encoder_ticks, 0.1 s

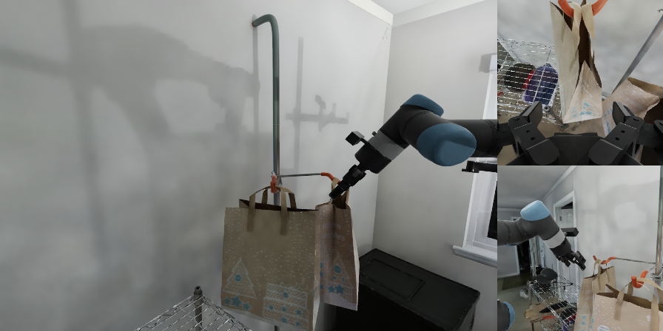R joints -230 -121 118 -107 -57 -56, 423 -81 387, 60 14 -79, 22 -98 -1, 85. Camera 140 559 576, 69 -70 -17, -71 -70 0
-564,669,3396,829,1403,1410,85

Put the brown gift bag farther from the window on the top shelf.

-625,710,3380,874,1519,1246,85
